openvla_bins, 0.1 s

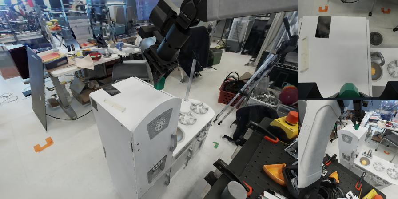R 39 -71 539, -41 46 78, 69 -40 60, 35. Camera 997, 1 -82 -57

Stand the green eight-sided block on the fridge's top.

128 129 129 127 128 128 0
